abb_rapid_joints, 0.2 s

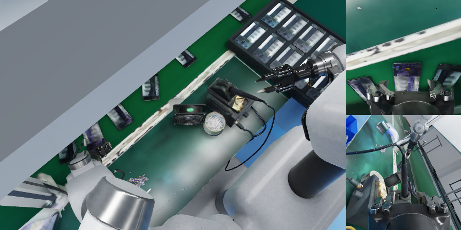R joints -115 56 95 126 36 41 -76, 247 -260 189, 50 82 -27, 56 -6 83, 46. L joints 97 67 -18 -109 41 5 -14, 531 307 52, 51 -18 -84, 33 94 0, 84. Camera 150 261 1012, 26 -25 -93, -69 -72 0
T_ROB_R: MoveAbsJ [-114.6,55.8,94.8,125.6,35.8,41.3,-76.2], vmax, fine, tool0;
T_ROB_R: g_MoveTo 45.7;
T_ROB_L: MoveAbsJ [97.2,67.3,-18.3,-108.9,40.8,4.6,-13.8], vmax, fine, tool0;
T_ROB_L: g_MoveTo 84.5;

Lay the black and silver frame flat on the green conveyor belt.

Stop;
